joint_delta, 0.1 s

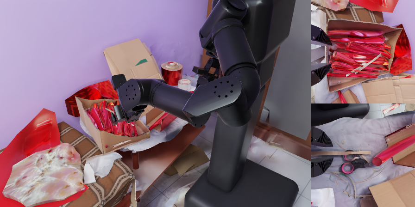R joints -48 -59 100 -117 -44 34 -2, 257 -128 26, 16 44 -88, 94 -34 0, 22. L joints 56 44 40 -131 35 41 -26, 299 409 181, 58 -27 -77, -42 -91 0, 37. Camera -333 953 799, 53 -65 -55, -77 -63 0

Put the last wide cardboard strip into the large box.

R507517500522504491498497 L500500500500500500500501
